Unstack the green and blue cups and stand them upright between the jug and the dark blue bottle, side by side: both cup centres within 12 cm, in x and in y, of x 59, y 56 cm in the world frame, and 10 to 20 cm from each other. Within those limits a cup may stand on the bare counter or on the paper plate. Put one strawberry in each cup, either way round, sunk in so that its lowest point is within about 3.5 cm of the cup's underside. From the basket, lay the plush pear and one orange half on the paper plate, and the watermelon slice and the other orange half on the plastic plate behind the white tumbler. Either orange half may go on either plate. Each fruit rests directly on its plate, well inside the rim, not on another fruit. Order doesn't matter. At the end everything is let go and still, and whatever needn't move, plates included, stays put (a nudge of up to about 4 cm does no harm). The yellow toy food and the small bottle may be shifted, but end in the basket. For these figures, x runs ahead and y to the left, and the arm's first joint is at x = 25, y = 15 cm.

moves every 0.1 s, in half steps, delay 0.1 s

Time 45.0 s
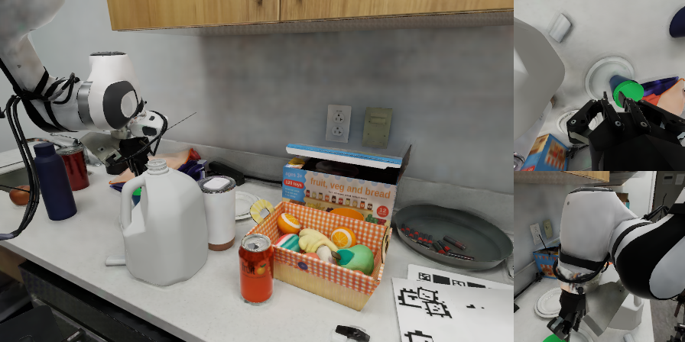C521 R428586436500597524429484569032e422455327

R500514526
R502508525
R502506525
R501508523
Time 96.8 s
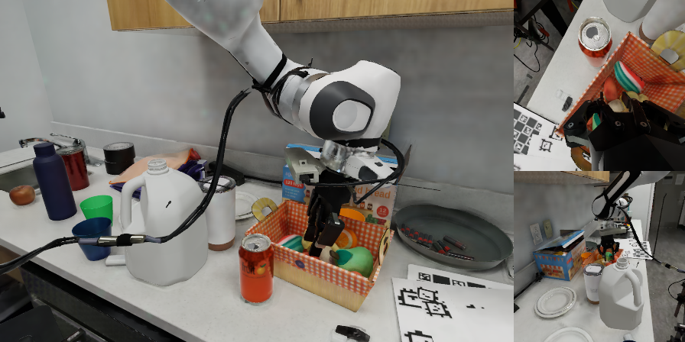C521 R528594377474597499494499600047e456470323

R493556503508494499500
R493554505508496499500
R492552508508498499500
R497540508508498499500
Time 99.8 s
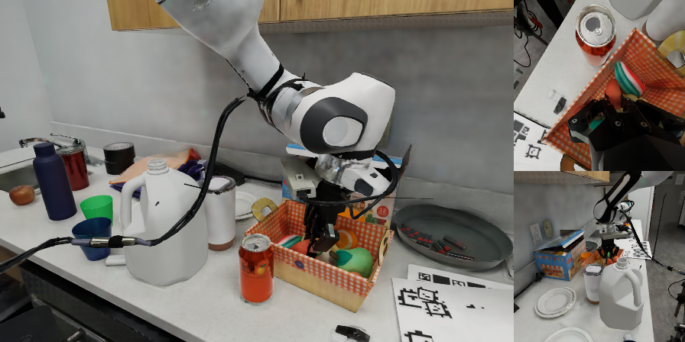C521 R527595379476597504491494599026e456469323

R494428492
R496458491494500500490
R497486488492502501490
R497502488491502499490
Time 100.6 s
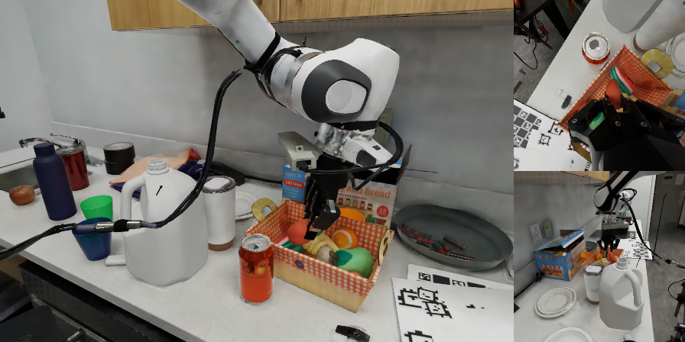C521 R526584379475597503491494599026e452464320

hold
hold
hold
R503500503
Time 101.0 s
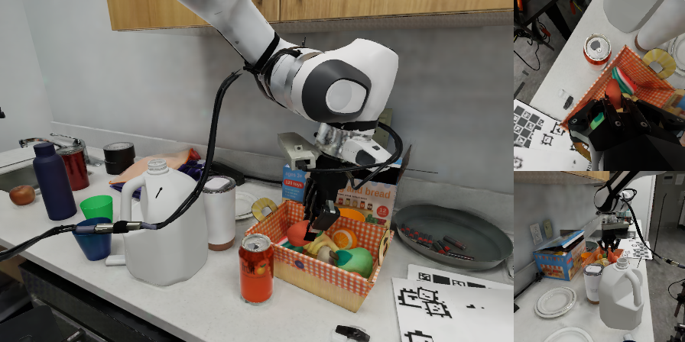C521 R526584378475597502491496600026e452464320

R503500503
R503500503
R503500503
R503500503
R503500503
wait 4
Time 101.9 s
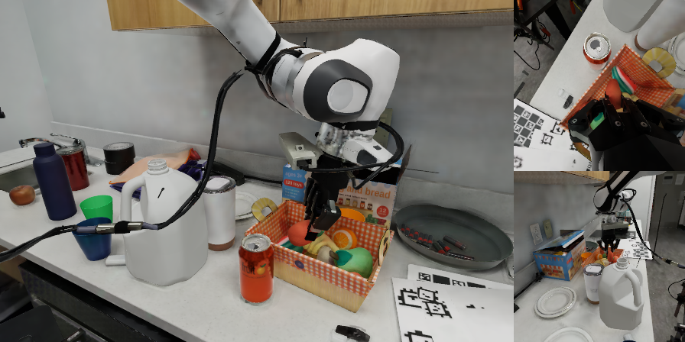C521 R526584378475597502492496600026e453464320

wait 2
R476480510512496497490
R455458521526492496490
R427428532531482487490
R403404538532474478490
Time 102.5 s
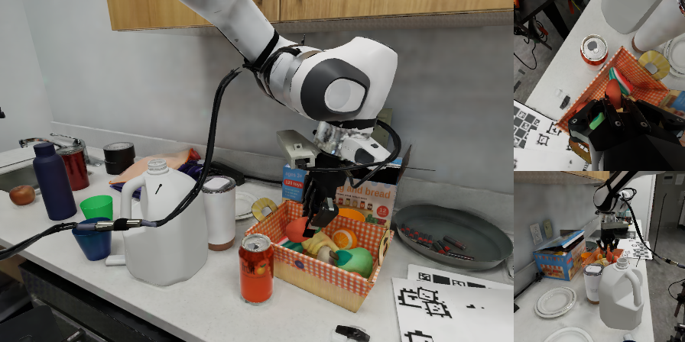C521 R525583381475597506489491599026e451463319

R384386539529468471490
R372380540528464467490
R367382535526460463490
R370390530523460462490
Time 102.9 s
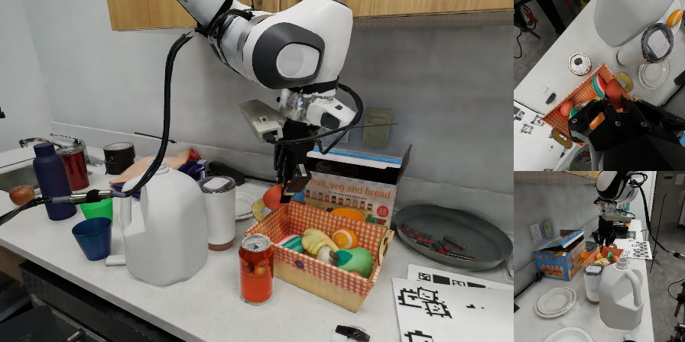C521 R512567391485598516473480594026e438453311

R372402526521460461490
R374412526521460461490
R385432521518460469490
R395448517514462477490
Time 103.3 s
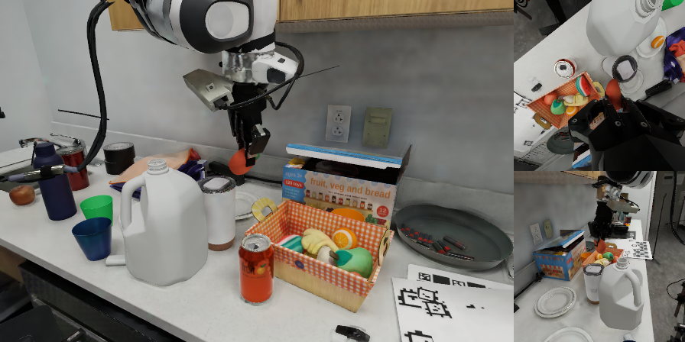C521 R494551400497597524451478584026e423445301

R408460514509464481490
R438474506507474486490
R440480512505474487490
R435484516506472489490
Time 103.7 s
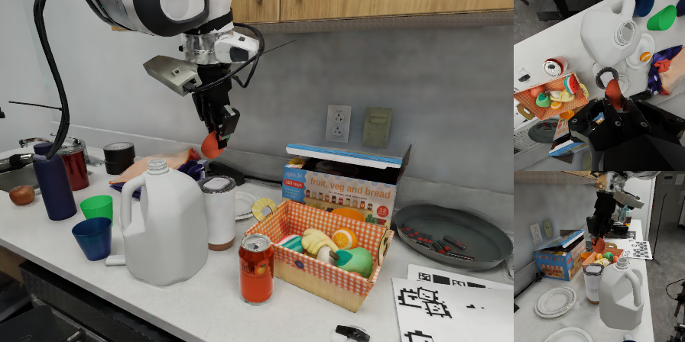C521 R481544405500596527437478575025e416443295

R423482523506468489490
R436486518505472491490
R431488517505472491490
R427492517505470491490
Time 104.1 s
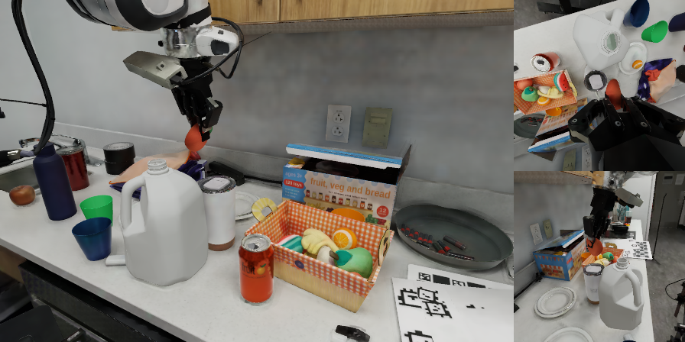C521 R471542410499596528427480565025e414443295

R416494522504466490490
R430496514503472492490
R430504514505472491490
R429510512507472491490
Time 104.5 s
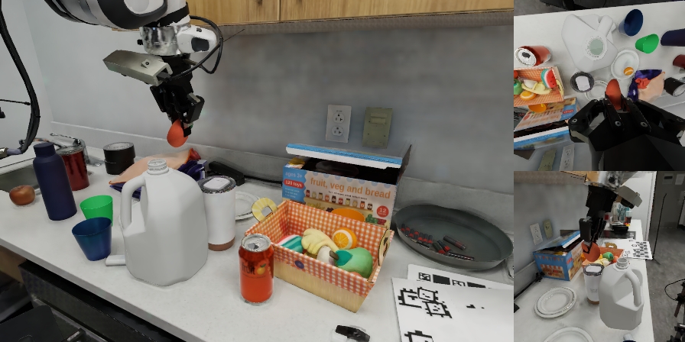C521 R459541415497596529418481554025e412443294

R420514516508468488490
R437514511509476490490
R435520510511478489490
R434528508514478488490
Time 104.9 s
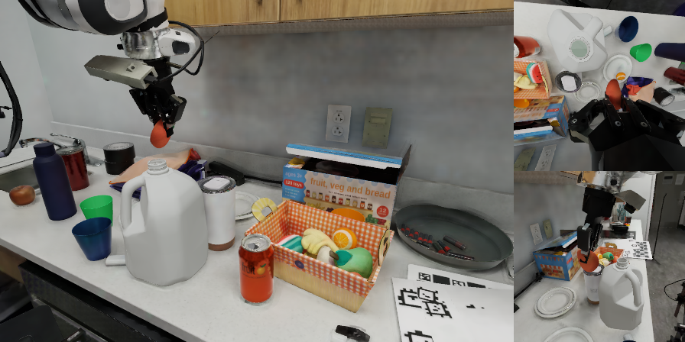C521 R448543419496595529411483543025e411443295

R424536510518476486490
R437530504515480489490
R437536500515480489490
R438540502516480491490
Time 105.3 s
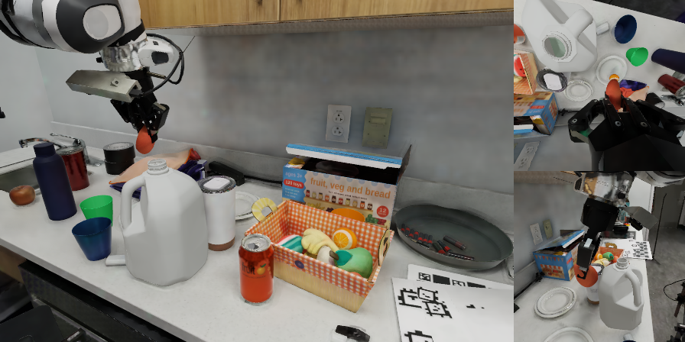C521 R438547422497594534407486533025e409443295

R430550503518478491490
R442544502516482491490
R441548503516482491490
R441548503516480491490
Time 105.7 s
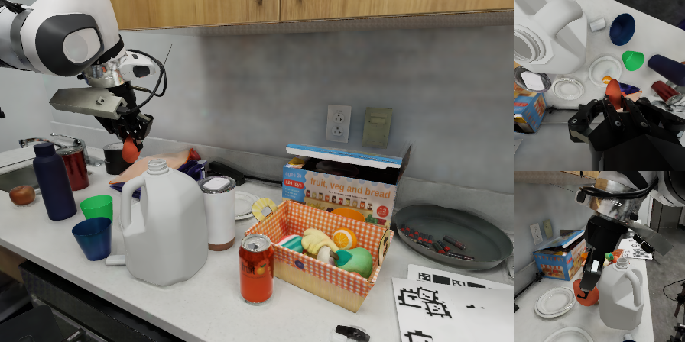C521 R427554424498592539403488522025e408443297

R433554506518478491490
R447544502514482492490
R445548503514482492490
R443548504516482491490
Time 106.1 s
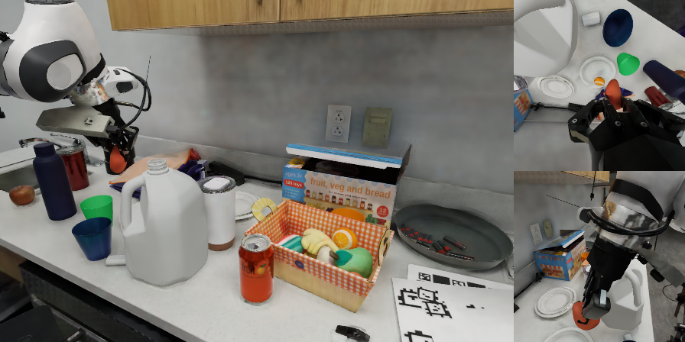C521 R418560426497590544401490513025e409444301

R433552506518480491490
R449544502514484492490
R451548501513482490490
R454552504514480488490
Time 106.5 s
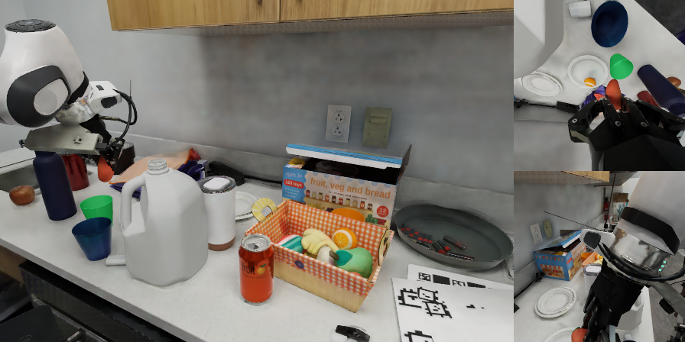C521 R407568428495587549400493503025e409446308

R460548503514482488490
R460560502513484490490
R461568501514484492490
R470564500512490493490
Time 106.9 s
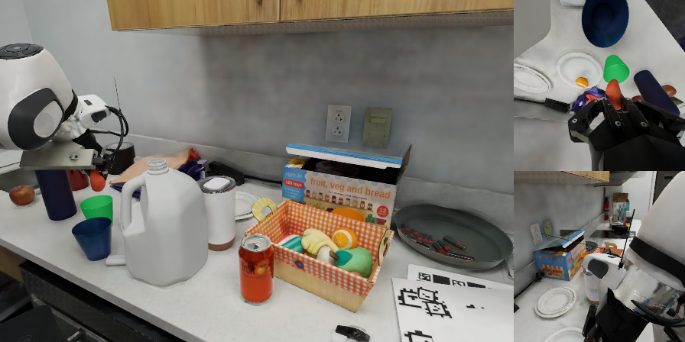C521 R400574429494585552400497494025e409448314

R481560497508494494490
R492552497507496495490
R498544501507498495490
R503538503507500495490
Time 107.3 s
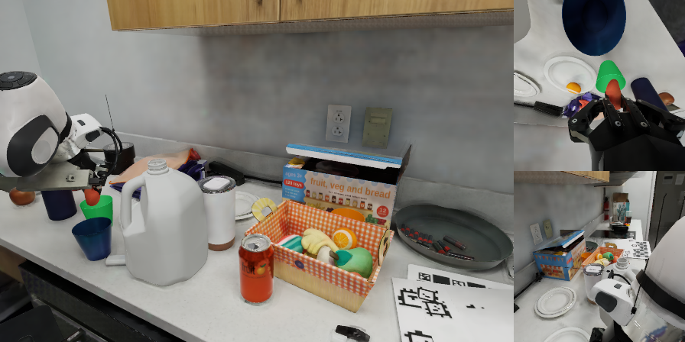C521 R395584429493584554401498490025e408452323

R504534505507500495490
R506528504505500496490
R509518505505500496490
R510512504507500495490
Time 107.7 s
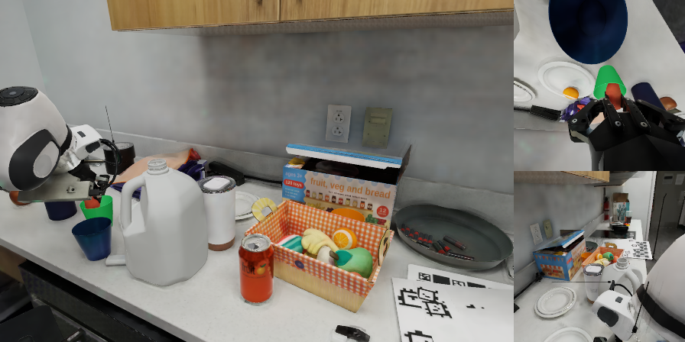C521 R394590429493584554401497490025e408455328

R510510504507500495490
R512512502507500495490
R512514502507500495490
R512514502506500493490
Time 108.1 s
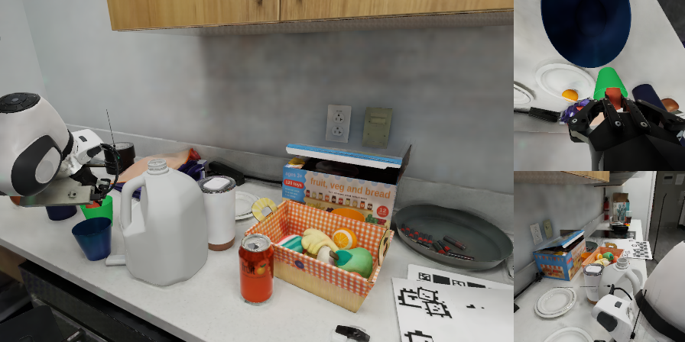C521 R394592429493584554400497490025e408457331

R512510502504498494490
R512504502504498494490
R512498502507498495490
R512496502507500495490
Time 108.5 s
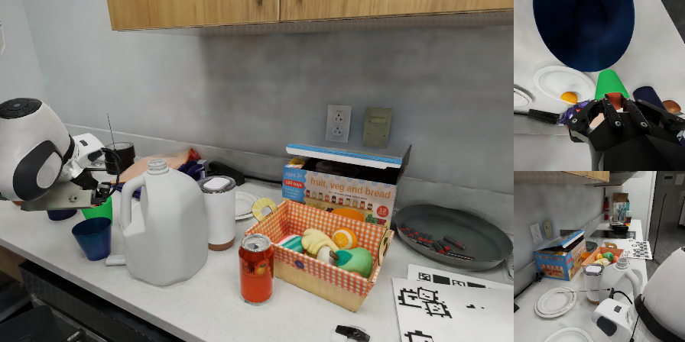C521 R394594429493584554400497490025e408458333

R513494499507498495490
R513494499504498494490
R512496497504500494490
R509498496
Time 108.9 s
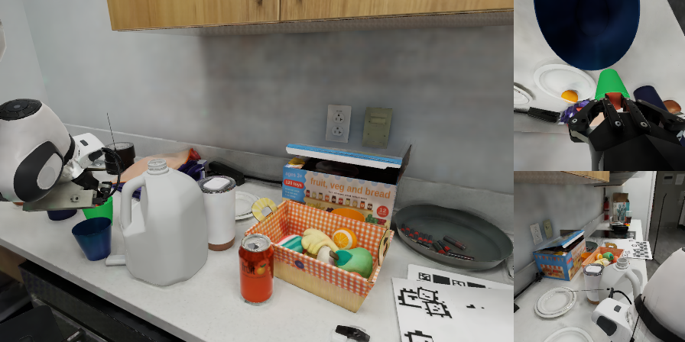C521 R395594430493583555401499490025e408458333

R502498495
R499500492
R501500493
R502500495
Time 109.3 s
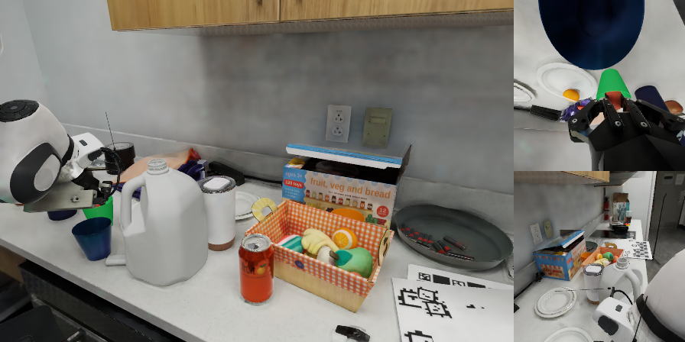C521 R395594430495583556400500490025e406459333

R502498495
hold
hold
hold
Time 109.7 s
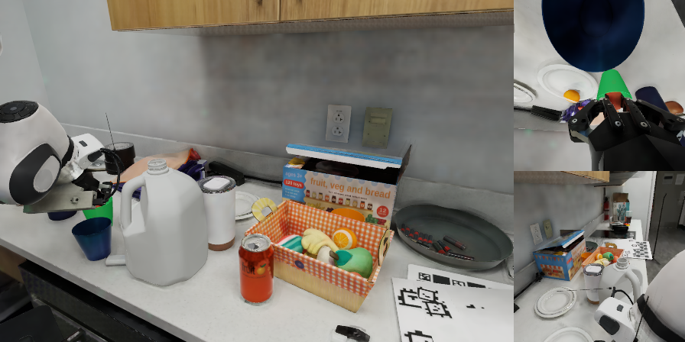C521 R395594430495583556400500490025e406459333

R500496500
R500496500
R500496500
hold
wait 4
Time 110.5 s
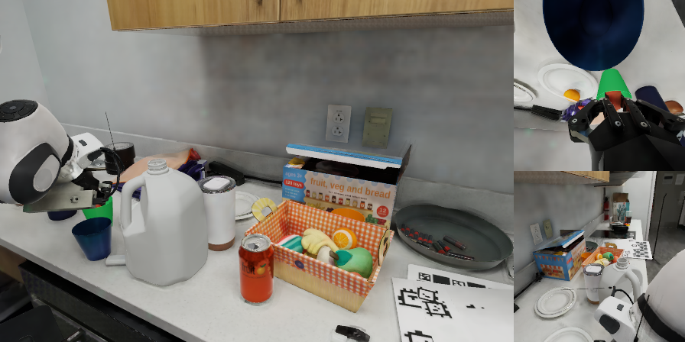C521 R395594430495582556400501490025e406458333

hold
R499502498498500501514
R499502498498500501514
R497500499498500501514
R498500501498500501507
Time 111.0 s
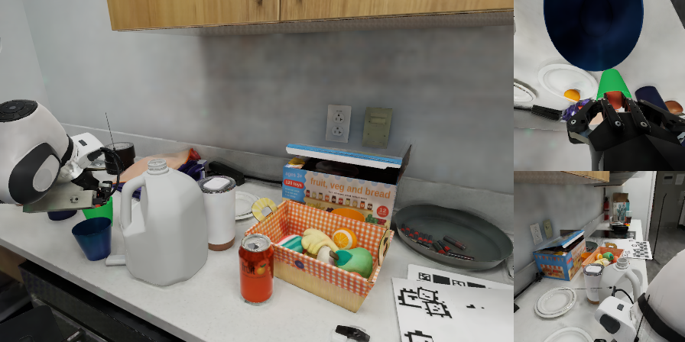C521 R395594429495583556400501490036e406458333

R498500501
R498500501
R498500501
hold
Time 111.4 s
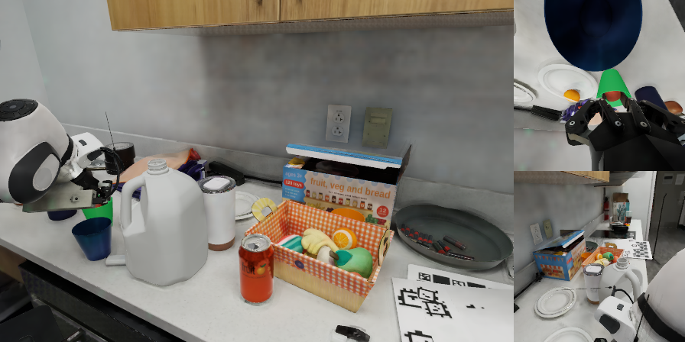C521 R395594429495583556400500490039e406458332

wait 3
R501488502
R502474504
R503440503496502502500
R506412500491506504500
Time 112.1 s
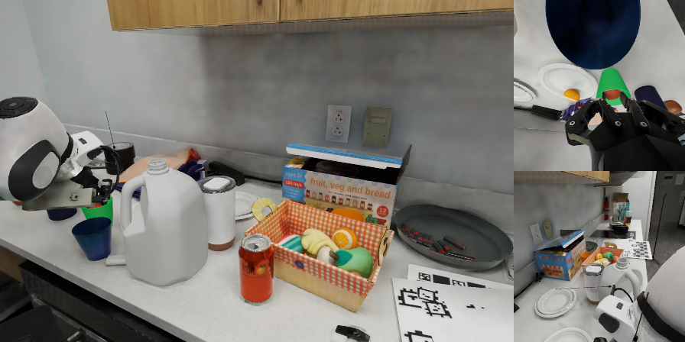C521 R395592429495583555400500490039e406457330

R538390487486510503500
R566378475484512504500
R591380463482514503500
R608388451482514503500
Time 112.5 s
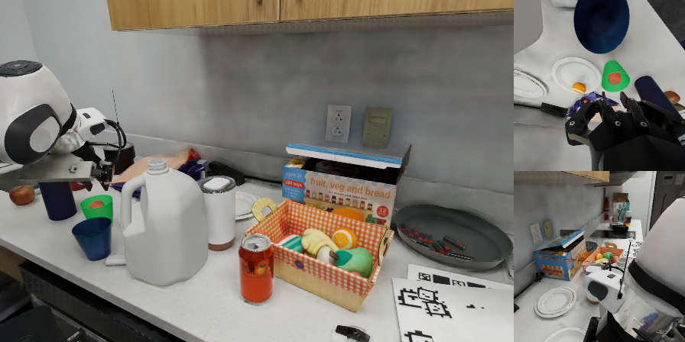C521 R401578429495587549400497495039e407449317

R615396444480514504500
R616400441480514504500
R618402445481514501500
R620402451481512501500
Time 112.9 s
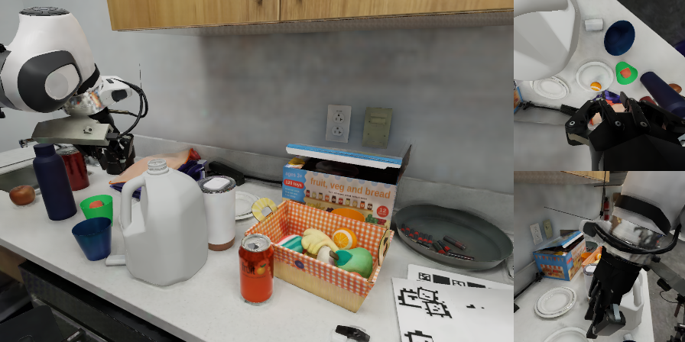C521 R417563421496592539400494504039e410443299

R613418460483512501500
R604434470485510500500
R599450477486508497500
R575470489490506496500
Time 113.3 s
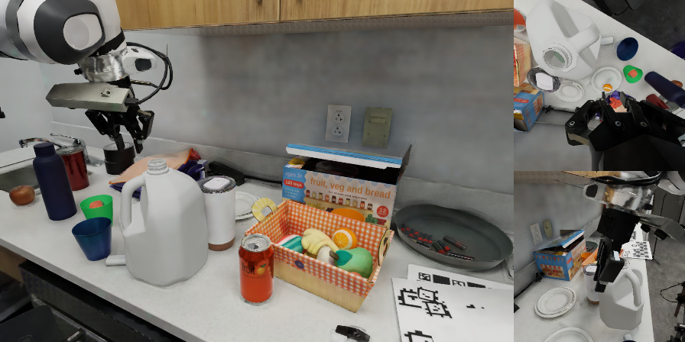C521 R432550413495595531401491511039e412442288

R580480489490508496518
R588484488490512497518
R601484482490516497516
R588486488494514496507
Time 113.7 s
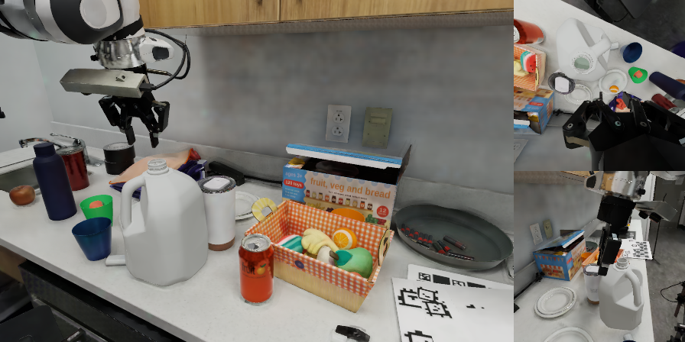C521 R442546410495596527402491517054e413442286

R590492487494516496500
R593498484492518497500
R604502479492520497500
R590504487494518496500
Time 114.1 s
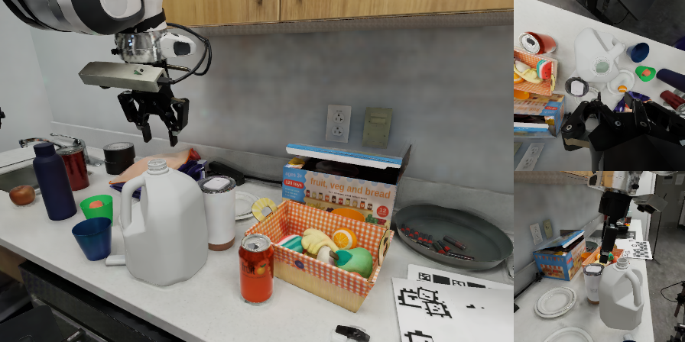C521 R454544405496597524404490526057e414442285

R592510488492518497500
R597516488491520495500
R609520486490522496500
R594520492491518495500
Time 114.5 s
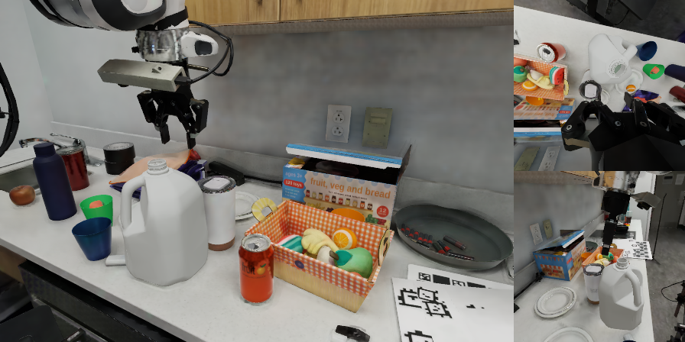C521 R463545401497597522406489534057e415442285

R596524491490520496500
R599528489490522496500
R609532486488524498500
R596528491490520497500
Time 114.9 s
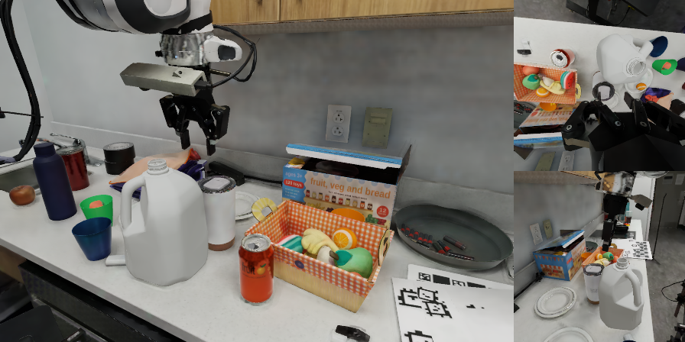C521 R474547397497598520410489543057e417442289

R596534491491520499500
R595542494494520500500
R600548491494524502500
R585542497494520502500
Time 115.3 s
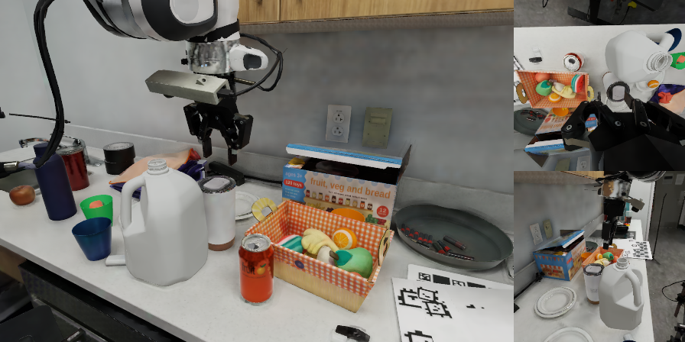C521 R485551393497599517415489551057e419443293

R586550499497518503500
R587558501500518506500
R594566498502520510500
R584556500500514506500
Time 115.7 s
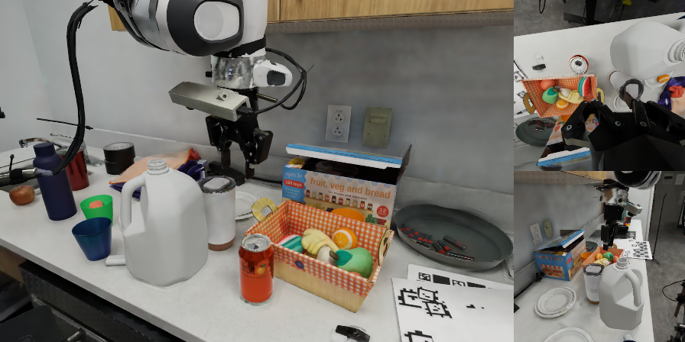C521 R493557390494598517421485560057e423444299

R586562499500514504500
R585570502502514506500
R585574502503516507500
R592582497501518508500
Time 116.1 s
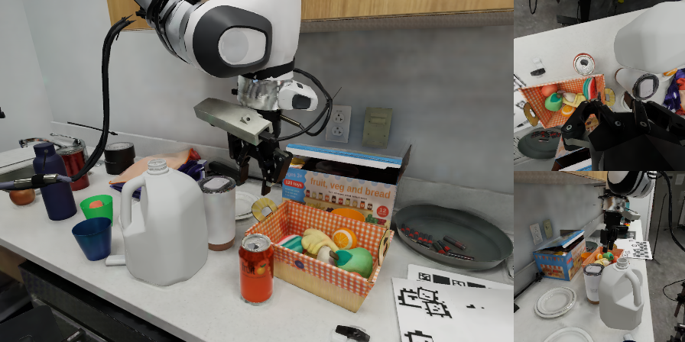C521 R501564389489598519428479566057e427447306

R594584496500518506500
R587580497500516506500
R572564501500510504500
R564556502499508503500
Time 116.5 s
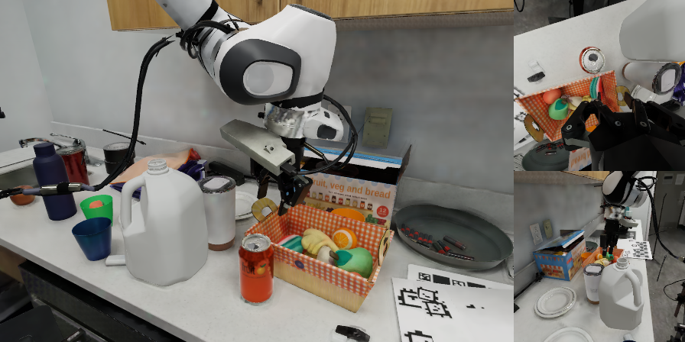C521 R511575386485596522436473572057e434452314

R555548503499508503500
R551544503501506502500
R548542502501506502500
R543540500
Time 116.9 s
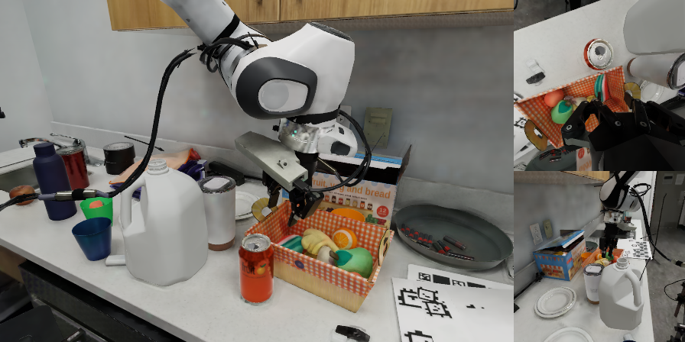C521 R514579386484596523439472574057e437455317

R541538500498504501500
R539536501498504501500
R538534502
R539534499500504500500
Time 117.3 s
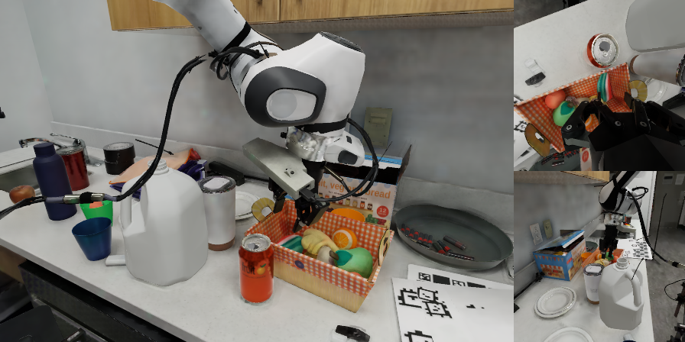C521 R517581386483596524442470576057e440457319

R534532499
R530528500
R526524500
R525520503
